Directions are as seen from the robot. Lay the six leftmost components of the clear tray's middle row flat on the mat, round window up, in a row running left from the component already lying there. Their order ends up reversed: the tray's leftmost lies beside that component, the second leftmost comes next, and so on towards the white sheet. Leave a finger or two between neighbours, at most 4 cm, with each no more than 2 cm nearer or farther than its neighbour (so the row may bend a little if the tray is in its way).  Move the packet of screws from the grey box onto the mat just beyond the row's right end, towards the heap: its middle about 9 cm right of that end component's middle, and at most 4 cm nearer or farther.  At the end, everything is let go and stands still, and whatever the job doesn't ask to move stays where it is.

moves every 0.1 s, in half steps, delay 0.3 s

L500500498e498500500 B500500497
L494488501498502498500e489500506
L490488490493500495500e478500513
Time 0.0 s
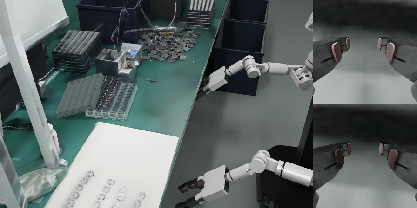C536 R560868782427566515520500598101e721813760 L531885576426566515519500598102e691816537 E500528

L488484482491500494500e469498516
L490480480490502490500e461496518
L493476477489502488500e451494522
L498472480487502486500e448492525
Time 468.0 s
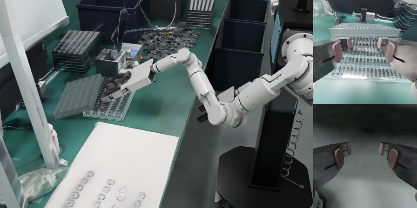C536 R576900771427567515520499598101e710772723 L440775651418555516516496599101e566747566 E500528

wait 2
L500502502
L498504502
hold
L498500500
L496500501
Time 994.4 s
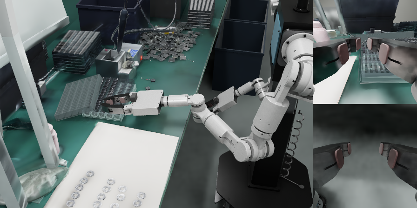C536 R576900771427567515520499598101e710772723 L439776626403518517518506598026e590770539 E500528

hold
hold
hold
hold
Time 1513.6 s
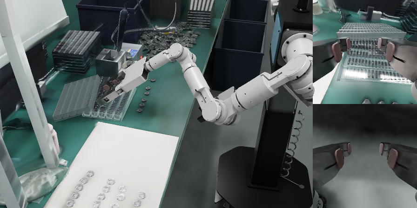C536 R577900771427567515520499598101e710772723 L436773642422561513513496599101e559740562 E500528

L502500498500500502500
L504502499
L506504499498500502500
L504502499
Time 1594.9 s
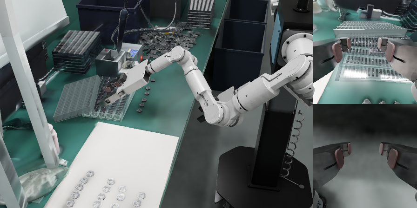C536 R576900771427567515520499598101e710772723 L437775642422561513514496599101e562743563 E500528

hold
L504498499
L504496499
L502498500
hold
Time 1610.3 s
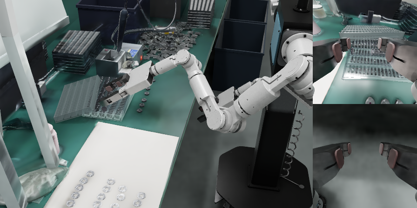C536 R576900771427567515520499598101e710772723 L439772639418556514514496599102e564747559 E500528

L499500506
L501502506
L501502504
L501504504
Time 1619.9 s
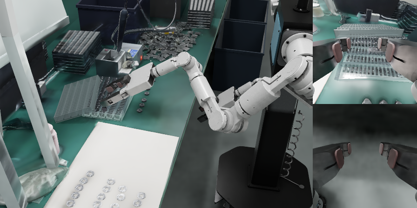C536 R577900771427567515520499598101e710772723 L440775642418555514514496599101e566749560 E500528

L498502500
hold
L498502500
L496502501
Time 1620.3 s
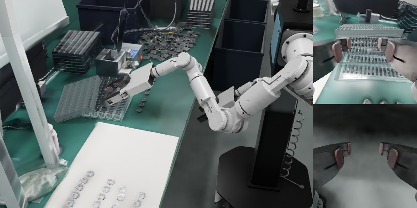C536 R577900771427567515520499598101e710772723 L439775642418555515515496599101e566749560 E500528

hold
L498502500
L498504500
hold
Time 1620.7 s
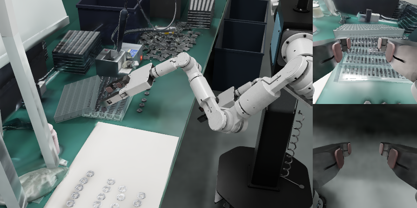C536 R577900771427567515520499598101e710772723 L439775642417555514515496599101e566749560 E500528

hold
L502498500
L504498499
hold
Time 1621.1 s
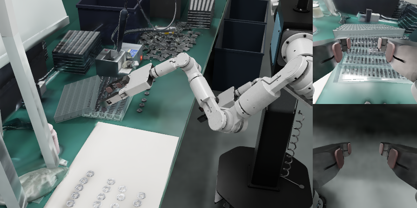C536 R577900771427567515520499598101e710772723 L438776642417555514515496599101e566749560 E500528

hold
L498502500
L496502501
hold
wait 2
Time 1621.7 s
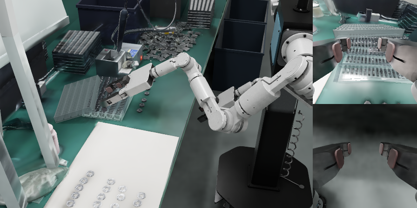C536 R577900771427567515520499598101e710772723 L438776642417555514515496599101e566749560 E500528

L502500500
L504498499
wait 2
L498500500
L498502500
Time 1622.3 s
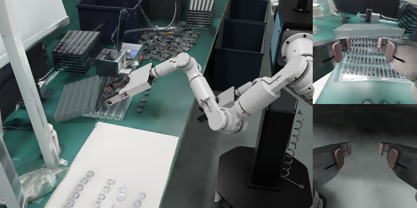C536 R577900771427567515520499598101e710772723 L439776642418555514515496599101e566749560 E500528

L498502498
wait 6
L500498502
L502496502
L500494502
L500490500
L498488500
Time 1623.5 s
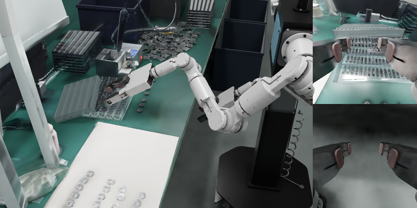C536 R577900771427567515520499598101e710772723 L439776642418555514515496599101e566749560 E500528

L498488500
L496486501
L496484501
L496486501
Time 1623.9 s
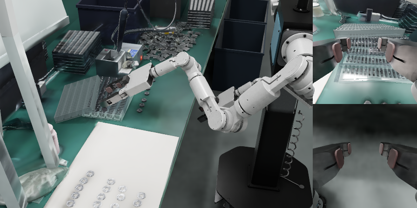C536 R577900771427567515520499598101e710772723 L439775642418555514514496599101e566748561 E500528

L496486501
L501486496
L504488491
L505494493
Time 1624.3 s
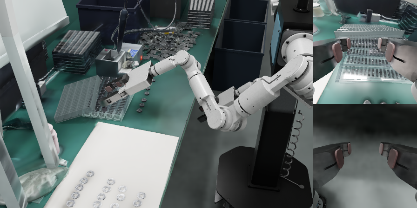C536 R577900771427567515520499598101e710772723 L438774642418556514514496599101e565748561 E500528

L503496495
L501498496
L501498496
L501498496
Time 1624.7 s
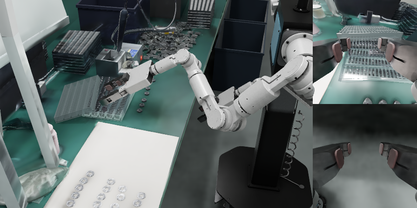C536 R577900771427567515520499598101e710772723 L439771641418556514514496599101e565748560 E500528

L501500496
L501498496
hold
hold
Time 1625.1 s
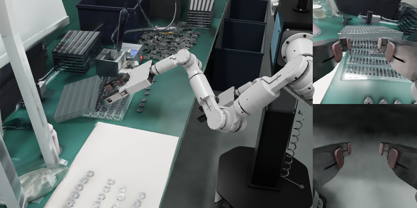C536 R577900771427567515520499598101e710772723 L439772640418556514514496599101e565748560 E500528

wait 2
L496496489500500508475
L492492479499500515475
L493498475498498513500
L494498479498498513500
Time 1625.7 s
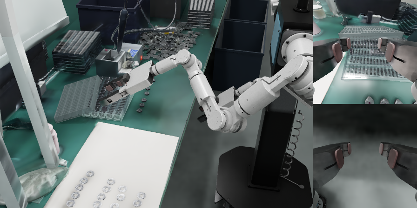C536 R577900771427567516520499598101e710772723 L439771638417553514514496599076e566749558 E500528

L498502482496500519490e540544478
L502504481495502524489e552554473
L505512487497502515500
L506512489496502511486
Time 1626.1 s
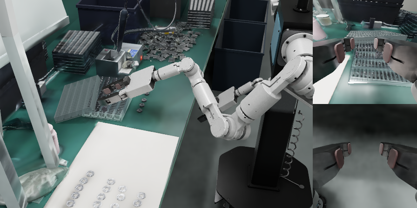C536 R577900771427567516520499598101e710772723 L437769633409540512514501599064e571756552 E500528

L506508489496502513487
L504504487497502515500e540530484
L504508487496502513505e541530490
L503512485496502511490
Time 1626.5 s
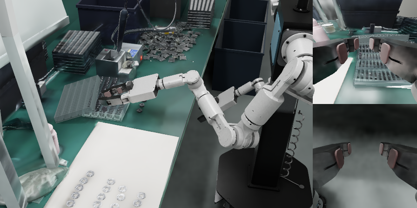C536 R577900771427567515520499598101e710772723 L438770631406531513515504599044e577762548 E500528

L504508489496502513487
L504506489496500513500
L502508491496500511500e527516495
L501504494498502509500e525516495
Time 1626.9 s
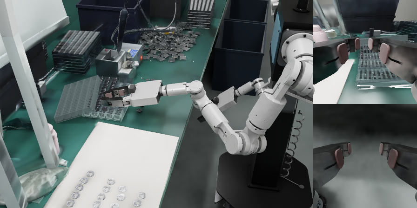C536 R577900771427567515520499598101e710772723 L439770629403522514516507598033e584767544 E500528

L503506493
L501506496498500502495
L498504498498500502494
L498506498
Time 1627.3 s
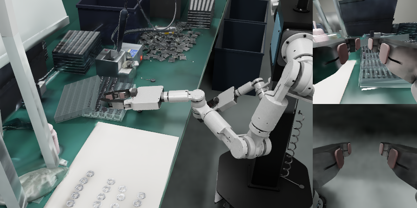C536 R577900771427567515520499598101e710772723 L439771628402516515517510598036e587769542 E500528

L500504498
L500504498500500500505e510506508
L500506498e512506508
L499508496
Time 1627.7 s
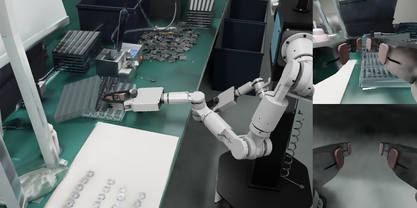C536 R577900771427567515520499598101e710772723 L439772628402515515517511598032e588770541 E500528

L500506498
L500504498
L500504500500500500505
L498504500
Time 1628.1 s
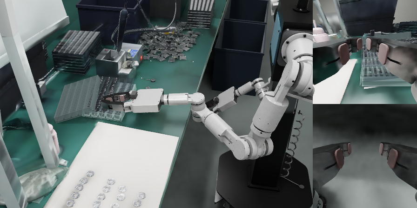C536 R577900771427567515520499598101e710772723 L439773627402515515517511598027e589770541 E500528

hold
hold
hold
L500500500500500500505
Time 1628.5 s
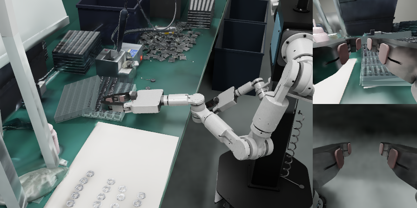C536 R577900771427567515520499598101e710772723 L439774627402515515517511598025e590770541 E500528

hold
hold
hold
hold
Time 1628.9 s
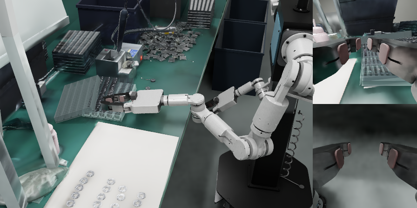C536 R577900771427567515520499598101e710772723 L439774627402515515517511598030e590770541 E500528

L500498500500500500505
hold
hold
hold
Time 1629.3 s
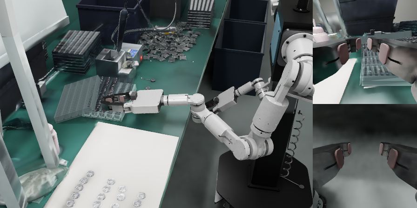C536 R577900771427567515520499598101e710772723 L439774627402515515517511598032e590770541 E500528

hold
L500500500500500500505
hold
hold
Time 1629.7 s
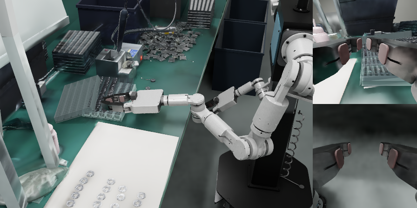C536 R577900771427567515520499598101e710772723 L439774627402515515517511598029e590770541 E500528

hold
hold
hold
hold
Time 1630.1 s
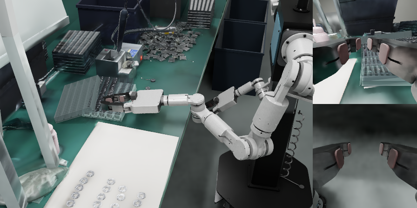C536 R577900771427567515520499598101e710772723 L439774627402515515517511598030e590770541 E500528

L500500500500500500505
hold
hold
hold
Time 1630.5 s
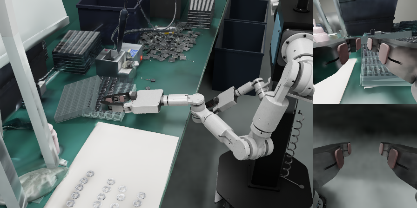C536 R577900771427567515520499598101e710772723 L439774627402515515517511598030e590770541 E500528

hold
L500500500500500500505
hold
hold
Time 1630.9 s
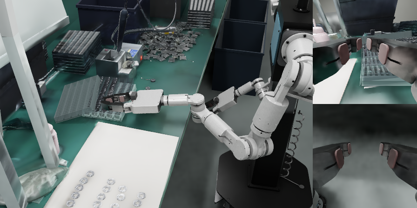C536 R577900771427567515520499598101e710772723 L439774627402515515517511598032e590770541 E500528

hold
L500500498500500500505
hold
hold
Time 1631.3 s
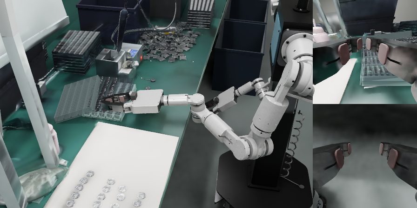C536 R577900771427567515520499598101e710772723 L439774627402515515517511598029e590770541 E500528

hold
hold
L500500500500500500505
hold
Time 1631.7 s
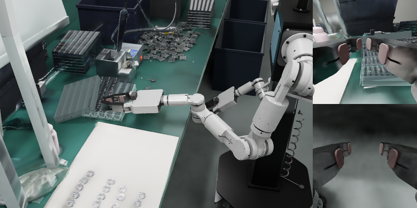C536 R577900771427567515520499598101e710772723 L439774627402515515517511598024e590770541 E500528

hold
hold
hold
L500498500500500500505
